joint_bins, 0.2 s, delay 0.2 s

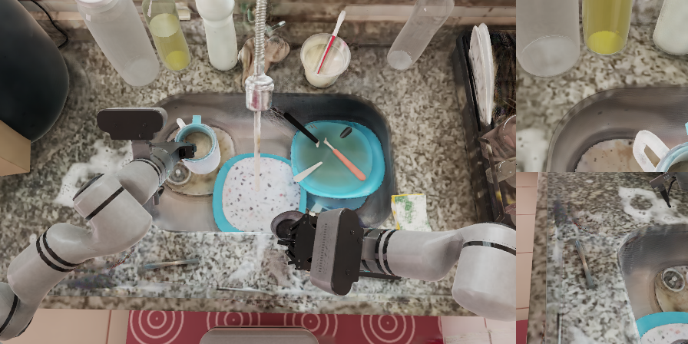R joints 41 76 -103 -115 -94 -75 159, 303 -41 258, 16 60 -78, 99 -14 9, 6. L joints -49 -91 109 93 145 82 -231, 499 170 195, 58 -5 -81, -2 -100 5, 11. Camera 223 3 909, 29 1 -96, 1 -100 0

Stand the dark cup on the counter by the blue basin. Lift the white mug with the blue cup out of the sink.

123 125 138 154 124 129 121 0 130 142 109 135 83 130 179 0
